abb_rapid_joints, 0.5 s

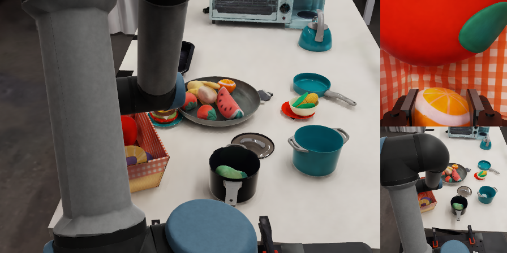R joints -156 -58 119 -165 -87 84, 462 372 41, 21 15 -97, -83 -50 -26, 33. Camera -405 -55 737, 80 17 -57, 20 -98 0
MoveAbsJ [-155.6,-57.9,118.8,-165.4,-86.9,83.6], vmax, fine, tool0;
g_MoveTo 33.3;

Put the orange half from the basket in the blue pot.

MoveAbsJ [-157.4,-65.1,117.5,-156.8,-86.5,81.9], vmax, fine, tool0;
g_MoveTo 0.0;
